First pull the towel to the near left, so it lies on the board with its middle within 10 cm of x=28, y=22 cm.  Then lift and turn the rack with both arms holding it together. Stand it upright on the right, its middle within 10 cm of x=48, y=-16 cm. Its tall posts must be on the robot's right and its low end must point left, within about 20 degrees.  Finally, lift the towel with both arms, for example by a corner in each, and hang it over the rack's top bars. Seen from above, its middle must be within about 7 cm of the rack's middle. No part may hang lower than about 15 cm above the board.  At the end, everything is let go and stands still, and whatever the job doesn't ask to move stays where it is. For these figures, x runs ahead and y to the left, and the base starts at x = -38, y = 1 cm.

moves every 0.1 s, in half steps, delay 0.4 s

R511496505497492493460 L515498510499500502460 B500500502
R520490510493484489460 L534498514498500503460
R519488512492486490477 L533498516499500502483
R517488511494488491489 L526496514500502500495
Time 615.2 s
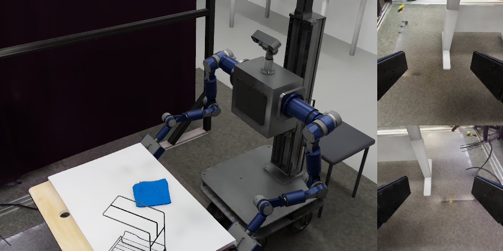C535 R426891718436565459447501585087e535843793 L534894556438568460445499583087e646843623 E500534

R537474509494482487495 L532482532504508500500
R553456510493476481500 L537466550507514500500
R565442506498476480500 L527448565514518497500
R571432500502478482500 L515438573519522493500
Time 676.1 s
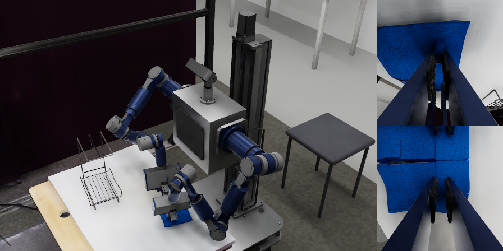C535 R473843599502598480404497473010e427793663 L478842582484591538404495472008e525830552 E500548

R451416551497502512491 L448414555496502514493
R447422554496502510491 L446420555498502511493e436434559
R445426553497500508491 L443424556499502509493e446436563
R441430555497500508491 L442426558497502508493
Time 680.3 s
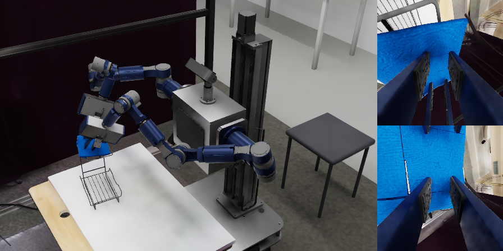C535 R392779632461587470413454479026e393750705 L398778615449581529414453479027e488762576 E500548

R519454515 L523458486
R503484502 L505488496
hold
hold
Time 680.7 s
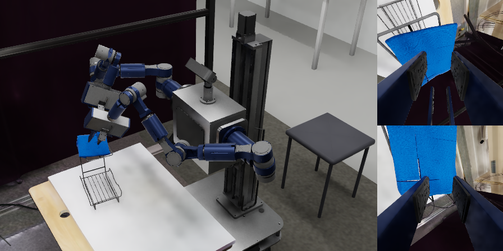C535 R399764637461587470413454480031e395743704 L406763610448580529414452480031e488758575 E500548

hold
hold
hold
hold
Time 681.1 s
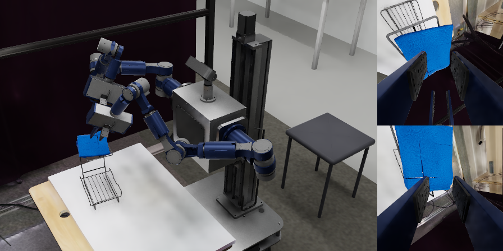C535 R399762638461587469414454480031e395740704 L406762610448580529415452480031e488756575 E500548

hold
hold
hold
hold
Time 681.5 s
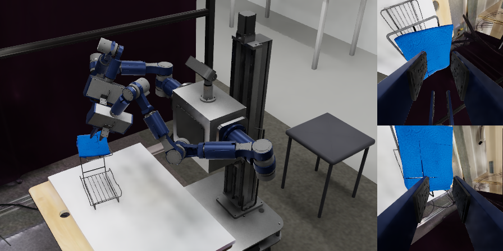C535 R399762638461587469414454480031e395740704 L406762610448580529415452479031e488756575 E500548

hold
hold
hold
hold
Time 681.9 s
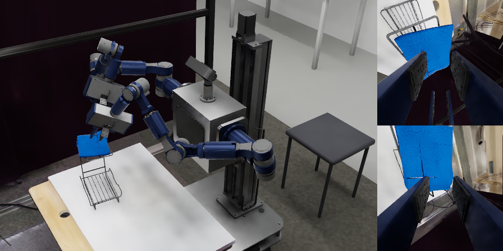C535 R399762638461587469414454480031e395740704 L406762610448580529415452479031e488756575 E500548

hold
hold
hold
hold
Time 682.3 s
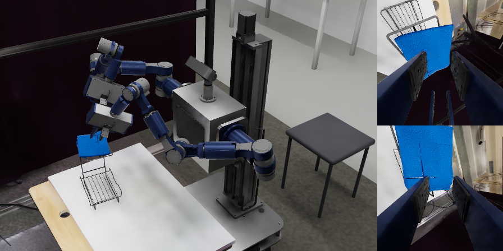C535 R399762638461587469414454480031e395740704 L406763610448580529415452479031e488756575 E500548

done
